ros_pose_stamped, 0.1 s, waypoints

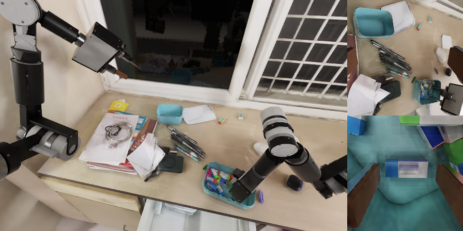R 367 -232 33, 6 4 -100, 60 -80 0, 46. L 667 152 340, 26 -66 -70, -22 -75 63, 74. Base. Camera 134 2 629, 72 0 -69, 0 -100 0
right_pose: {position: {x: 0.3672, y: -0.2322, z: 0.0326}, orientation: {x: -0.948, y: -0.317, z: -0.032, w: 0.008}}
right_gripper: {position: 0.0462}
left_pose: {position: {x: 0.6670, y: 0.1516, z: 0.3403}, orientation: {x: 0.921, y: -0.058, z: 0.161, w: 0.351}}
left_gripper: {position: 0.0740}
base: {forward: 0.0000, left: 0.0000, turn_left: 0.000}

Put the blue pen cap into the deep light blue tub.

right_pose: {position: {x: 0.3677, y: -0.2312, z: 0.0444}, orientation: {x: -0.949, y: -0.314, z: -0.032, w: 0.013}}
right_gripper: {position: 0.0418}
left_pose: {position: {x: 0.6680, y: 0.1504, z: 0.3412}, orientation: {x: 0.922, y: -0.056, z: 0.162, w: 0.346}}
base: {forward: -0.0005, left: -0.0003, turn_left: 0.000}
